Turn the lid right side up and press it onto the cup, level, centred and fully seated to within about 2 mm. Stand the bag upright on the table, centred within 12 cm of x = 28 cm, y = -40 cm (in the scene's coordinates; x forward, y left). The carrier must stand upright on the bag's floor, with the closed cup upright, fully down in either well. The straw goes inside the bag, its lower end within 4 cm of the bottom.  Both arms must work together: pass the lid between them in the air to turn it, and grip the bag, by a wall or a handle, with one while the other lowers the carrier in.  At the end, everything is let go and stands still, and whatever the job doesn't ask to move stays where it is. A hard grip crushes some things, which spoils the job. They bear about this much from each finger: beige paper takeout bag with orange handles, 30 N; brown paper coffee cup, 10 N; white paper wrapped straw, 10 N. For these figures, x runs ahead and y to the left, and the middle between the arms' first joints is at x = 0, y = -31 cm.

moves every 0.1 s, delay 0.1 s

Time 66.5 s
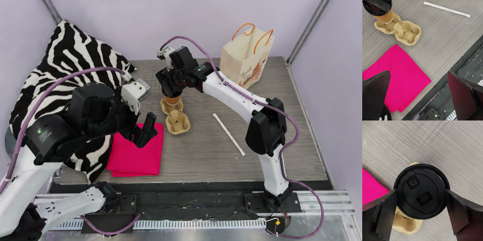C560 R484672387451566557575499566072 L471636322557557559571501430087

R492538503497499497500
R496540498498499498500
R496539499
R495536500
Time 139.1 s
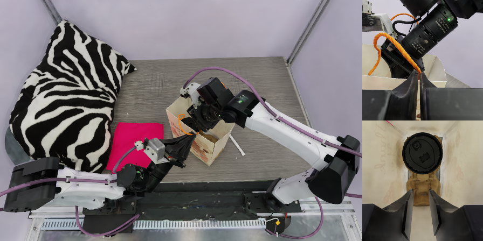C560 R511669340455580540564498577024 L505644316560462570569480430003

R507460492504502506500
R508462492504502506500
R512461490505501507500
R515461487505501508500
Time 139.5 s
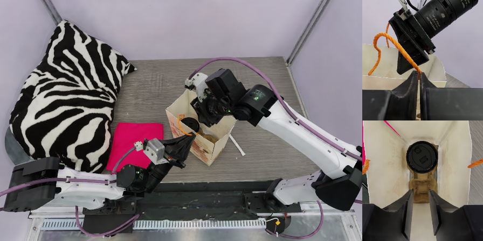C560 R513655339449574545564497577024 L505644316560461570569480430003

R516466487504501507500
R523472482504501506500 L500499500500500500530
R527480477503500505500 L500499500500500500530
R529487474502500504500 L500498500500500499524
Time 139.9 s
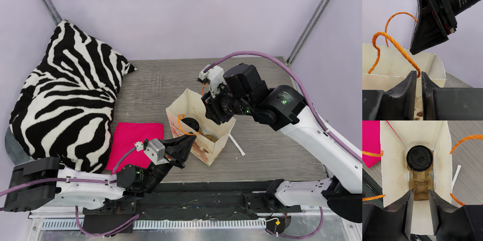C560 R518643336444566551566497575024 L505645316561463570569482430019

R532496471501499503500 L498491501500499496500
R532505470499499501500 L498489501500499496500
R533511470498498500500 L498489501501500496500
R523513478497498499500 L498489501501500496500
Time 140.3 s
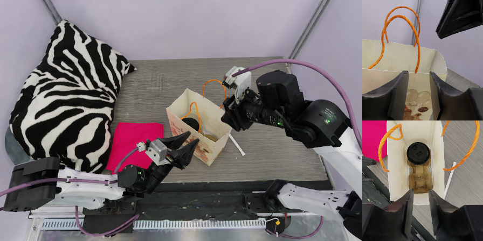C560 R529635328441558556567497574024 L505647316561465571570483430032

R524513485496501498520 L499489500501500496500
R526514491494504498520 L499489500501500496500
R528518509491510496514 L496490496499501498500
R526521523489515495500 L494492494497501500500
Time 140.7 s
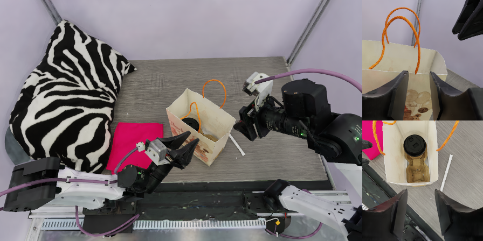C560 R539634324443557559571497571043 L505646316561464570570482430032

R514518519490510495500 L494495494497501501500
R511516524490510496500 L492503491493501507500
R513513529490512497500 L490512488490502513500
R514510528492513498500 L491515488489502514500
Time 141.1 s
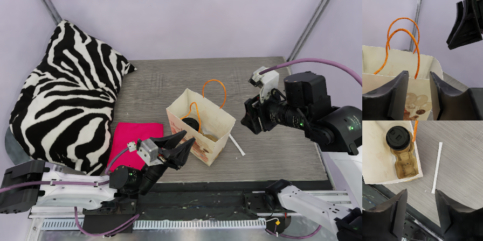C560 R547639330454564562580499560044 L502641313561463570568479430032

R517511529491514498500 L484515494487500515512
R520512529491514498500 L482522500485497520512
R520511528492514499500 L485528502485497521509
R517517530489513498500 L477525508484495521500
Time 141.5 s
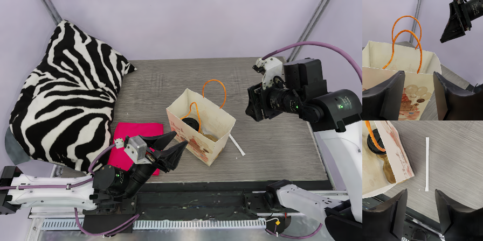C560 R553641340466570563588501548044 L495637311563473573569476431044

R512521531488511497500 L471524515483492521500
R508519529488509498500 L474525516485492521500
R501526530487507496500 L471524518485491519500
R494529528485504495500 L471525516485492519500
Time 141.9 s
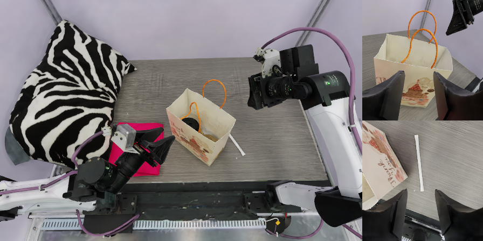C560 R557645349473577558592502539044 L486635314561488579575476439044

R489532530485502495500 L469522516484492518500
R485537529484500494500 L468516514485493516500
R482541525483499493500 L470515512485494515500
R480540522484498493500 L471517511484495514500
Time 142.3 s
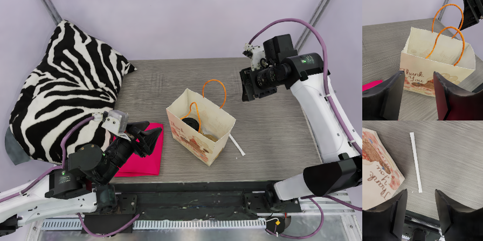C560 R555654359478585547592503538044 L475635320552503586584479450044

R484533516487499494500 L479518508486497512500
R485535513487499493500 L481517508485497512500
R484537511487499493500 L482517507485498512500
R481541513486498492500 L477513510484496512500
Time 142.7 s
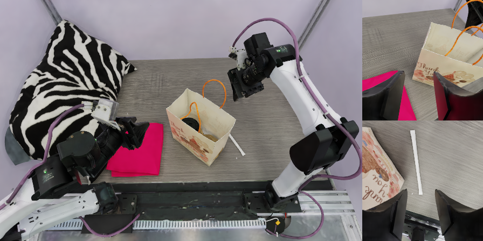C560 R550664366481591536591503541044 L466635324544515588589482458044

R484539509486498493500 L481511508486497510500
R486542506486498492500 L481511506486498510500
R486542504486498492500 L481511507486498510500
R484545504486498491500 L475509510485497511500
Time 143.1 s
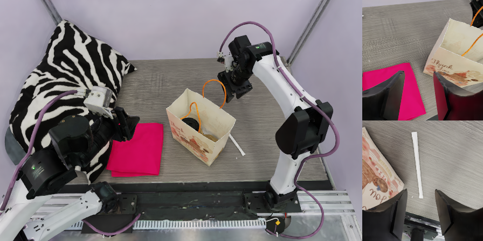C560 R545674371485596525590502544044 L458634328536527589593485467044

R485541502487498492500 L480509508487498510500
R487543498487498491500 L481509507487499510500
R488543496487498491500 L481509507486499510500
R487544497488498491500 L477506509486497509500
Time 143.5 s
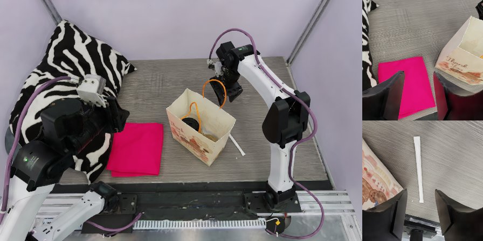C560 R541686374490598515589502546044 L450633332527538588596490475044

R488541496489498491500 L479505508488497508500
R492534493490499492500 L482508506488499508500
R495524492492499493500 L483507504489499507500
R497517492493500494500 L482505505490498506500
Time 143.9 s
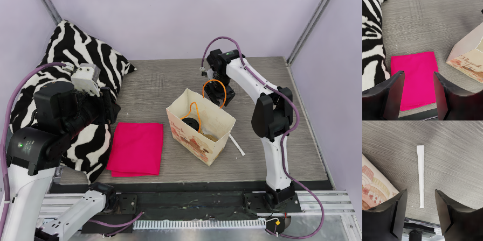C560 R537696375495600507587501549044 L443632335519548586598495482044

R497516492494500495500 L485505504491498505500
R497516490493500495500 L488506503491499505500
R498516488493500495500 L491506501492499504500
R498514489494500495500 L492505501493499503500
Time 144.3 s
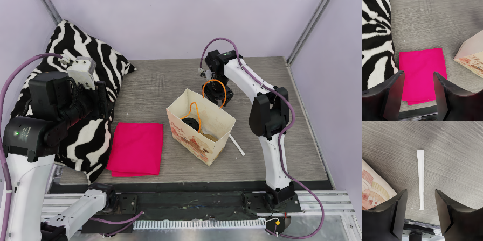C560 R536698376496600506587501550044 L438631337513554583599499485044

R499512489495500495500 L491505501494499503500
R499510489495500495500 L490504501494498503500
R499510489495500495500 L490504502494498503500
R499510489495500496500 L494504501495499502500
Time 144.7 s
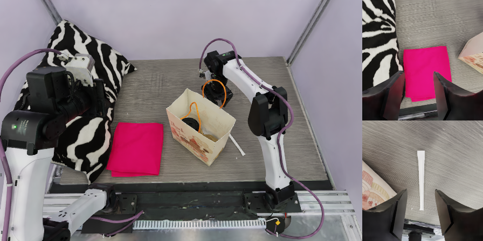C560 R536699376496600506587500550044 L435631338510557582599501487044

R499510489495501496500 L496505500495499501500
R500510491495501496500 L498506499496500500500
R501507493496501497500 L498505499497500500500
R502504495498501498500 L498504498
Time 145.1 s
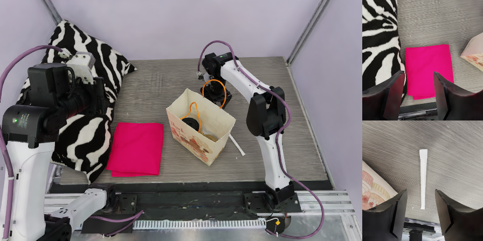C560 R536701374499600503587500550044 L435632339509559580599502487044

R501500499 L499504498
R501497500 L499504498
R500498500 L499503499
R500498500 L499502499
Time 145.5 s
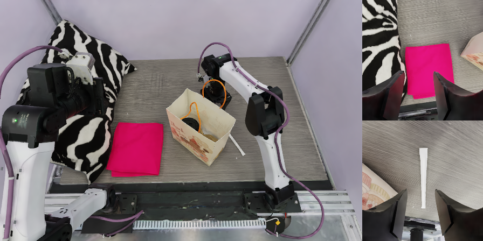C560 R536702373501600501587499549044 L434632339509560580599502487044

R500498500
R500498500
R500498500
R500498500
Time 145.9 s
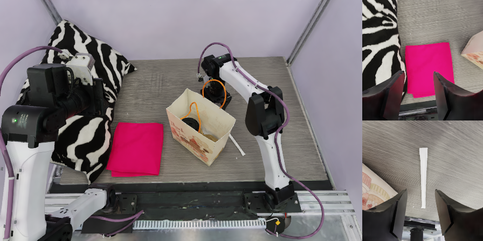C560 R536702373501600501587499549044 L434632339509560579599502487044

R500497501
R500496501
R500496501
R500496501
R500496501
R500497500
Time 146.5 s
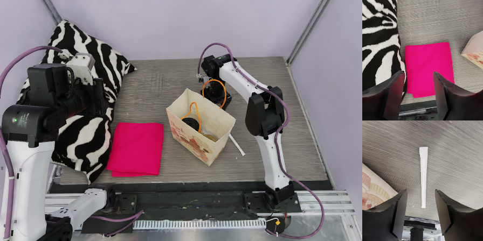C560 R536702373501600500587499549044 L434633339509561579599502487044

R500498500
hold
hold
hold
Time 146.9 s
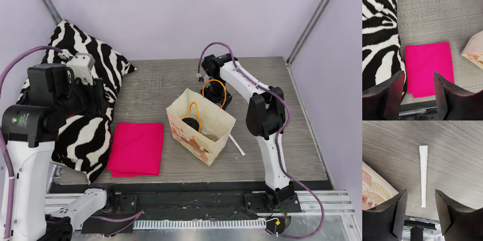C560 R536701373501600501587499549044 L434633339509561579599502487044

hold
R500508501500500500494
R500514501500500500494
R500525502500500500489
R500529504501500501489
R499529507501500501489
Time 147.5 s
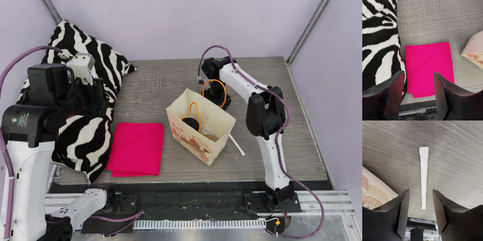C560 R537706372501600499587499549034 L434633339509561579599502487044

R498527508502500501495
R497524508
R498525505
R499521504
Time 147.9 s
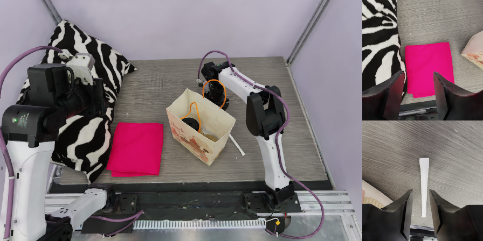C560 R536711372501600501587499549026 L434633339509561579599502487044

R499519504
R499520503
R500523501
R501522500
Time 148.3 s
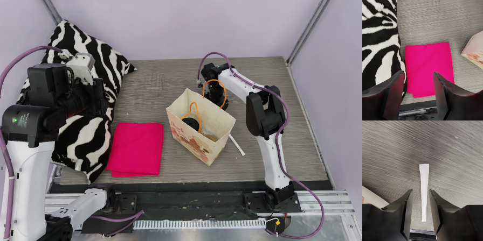C560 R536713373500600503587499549026 L434633339509561579599502487044

R501523500
R501524499497499499500
R501522500
R501521499497499499500
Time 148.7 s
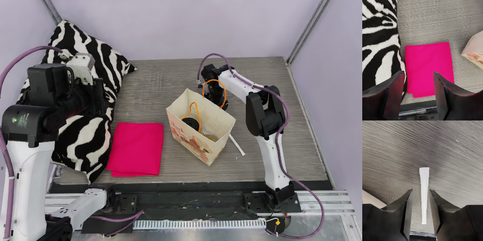C560 R536714374499600504587499549026 L434633339509561579599502487044

R501520499497499499500
R502520498496499499500
R502519498496499499494
R502519498496499499494
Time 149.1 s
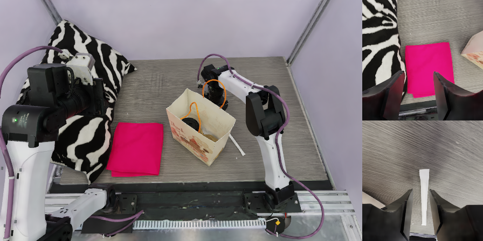C560 R536715374499600504587499549026 L434633339509561579599502487044

R501517498497499499489
R501510499498500499489
R500503500500500500490
R500500501500500501495
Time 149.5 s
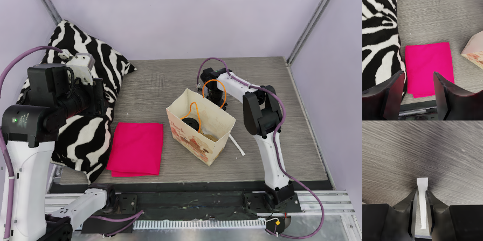C560 R536719373501600501587499550012 L434633339509561579599502487044

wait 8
R500495500
R500491500
R500479500
R500466500
R505449501504500501500
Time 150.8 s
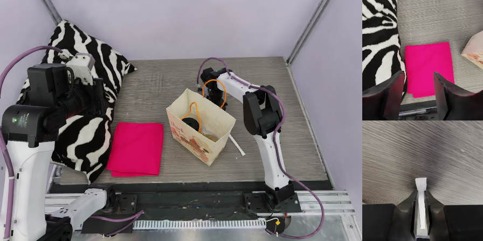C560 R536719373501600501586499550009 L434633339509561579599502487044

R510436500506500501500
R523425497513500501500
R533415498520499502500
R527430498518499502500
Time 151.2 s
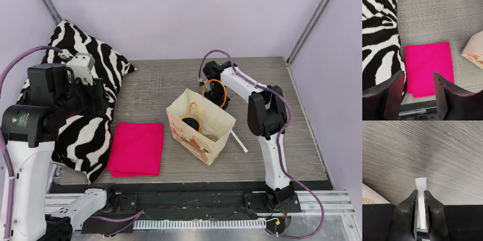C560 R539707373499600505587498550009 L434633339509561579599502487044

R532434501521499501500
R533441506523498501500
R536441500525499501500
R535428501530500502500
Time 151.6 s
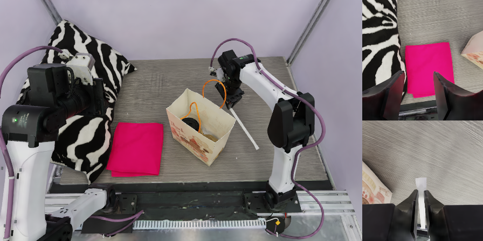C560 R548690372495598521587494550009 L434633339509561579599502487044

R522419499533502505500
R511419495533502507500
R503424491530504508500
R500428488528505509500
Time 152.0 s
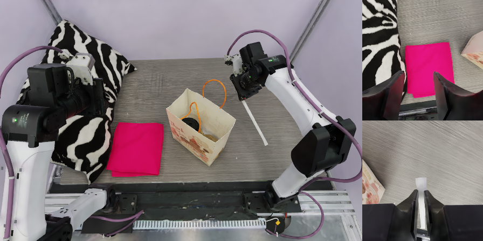C560 R554668369489588547588486546009 L434633339509561579599502487044

R498428487528506510500
R496427485528507511500
R495426483529508512500
R494424483529508513500
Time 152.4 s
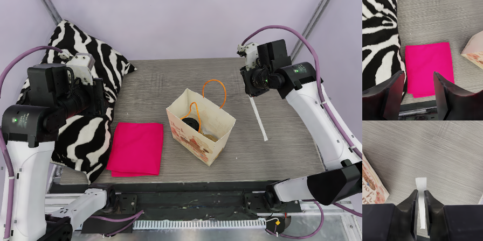C560 R555649364484572567591484539009 L434633339509561579599502487044

R495425483528509514500
R497425483528509514500
R497423484529509515500
R498418483530509515500
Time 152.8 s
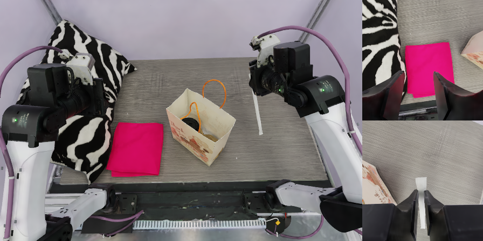C560 R553631358480553582593485532009 L434633339509561579599502487044

R499413482531510516500
R502429488525509514500
R504427488525509515500
R504427486525509515500
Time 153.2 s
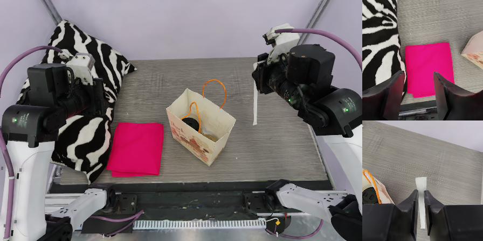C560 R551614353479533592596488527009 L434633339509561579599502487044

R501419481528508516500
R493423473526503517500
R491431470523500517500
R485448469516495514500
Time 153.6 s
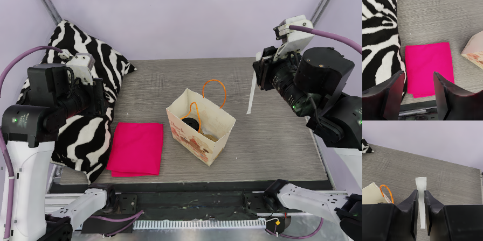C560 R546600348476514596596491525009 L434633339509561579599502487044

R479462470511491511500
R484471477507492509500
R482476477506491508500
R479477476505489508500
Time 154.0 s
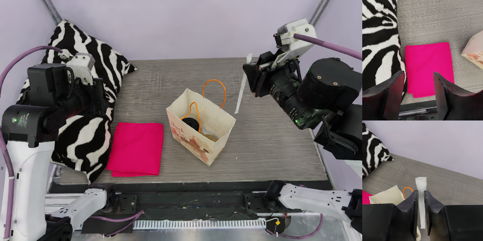C560 R537594340464506593593494537009 L434633339509561579599502487044

R481478477505490508500
R479482478504489507500
R479485481503489507500
R480495488501491506500
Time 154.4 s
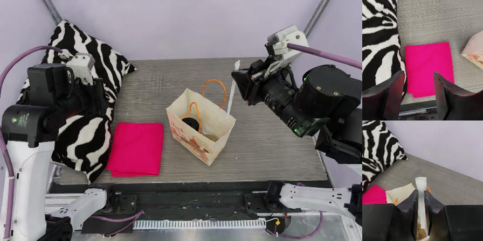C560 R529593333451505587587495549009 L434633339509561579599502487044

R481506496499493504500
R484518506497496503500
R485525510496497502500
R487527514496499503500
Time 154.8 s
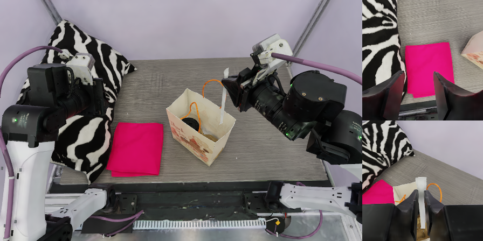C560 R523599332446509584584494555009 L434633339509561579599502487044

R487526516496499504500
R490513510498499506500
R489511511498499506500
R488513512498499506500
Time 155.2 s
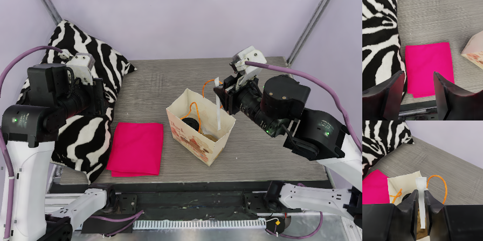C560 R520612337446517583583493555009 L434633339509561579599502487044

R490511512498499506500
R489518513497500505500
R489520512497499505500
R490513509499500506500
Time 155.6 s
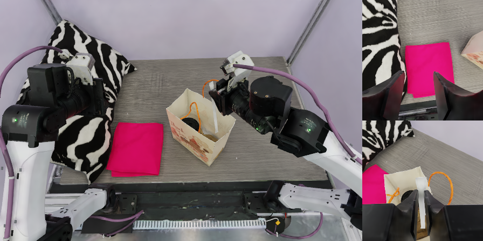C560 R518621341447523581583494556009 L434633339509561579599502487044

R491517511498500505500
R490518511498500505500
R492512510499500505500
R492515510498501505500
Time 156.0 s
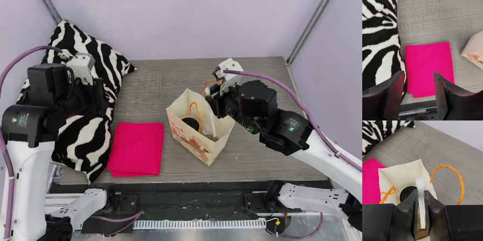C560 R516632344447529580582494556009 L434633339509561579599502487044

R492512508499500505500
R493512508499501505500
R494511507500501505500
R494506506500501505500
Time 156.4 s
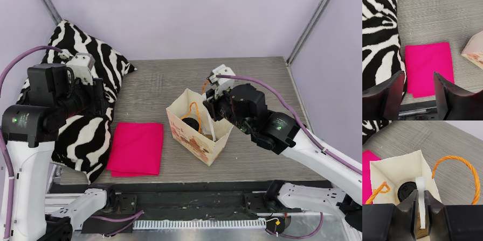C560 R515641346448534578582494557009 L434633339509561579599502487044

R495502505501501506500
R495498505501501506500
R496498505501501506500
R496496505501501506500
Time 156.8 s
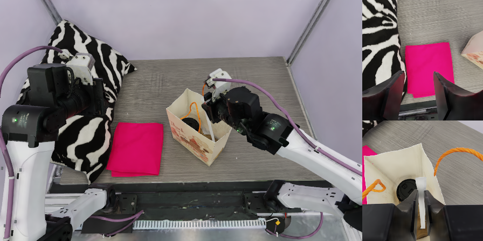C560 R515646346448536577582495557009 L434633339509561579599502487044

R496496504501502506500
R496497504501502506500
R496498504501501505500
R496496503502501505500
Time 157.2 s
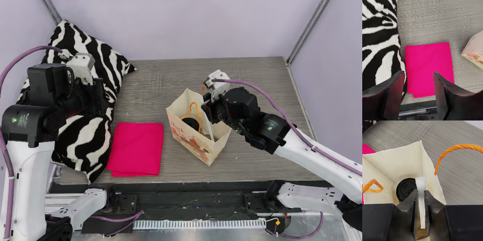C560 R514648347448537577582495557009 L434633339509561579599502487044

R497493503502501506500
R497490503503502506500
R497488503503502506500
R497487503503502506500
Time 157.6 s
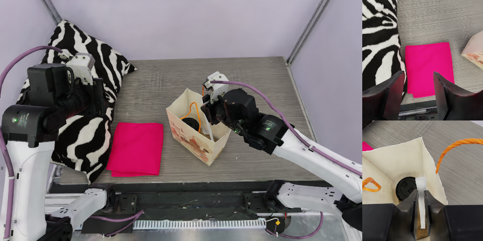C560 R514650347448538577582495558009 L434633339509561579599502487044

R498488503503502506500
R498489503502502505500
R499491502502501504500
R501494501
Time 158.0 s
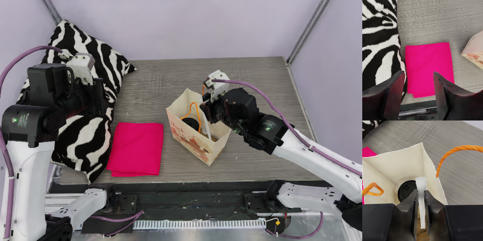C560 R513648348447535577582498557009 L434633339509561579599502487044

R501496500
R502497500
R502498500
R503499499
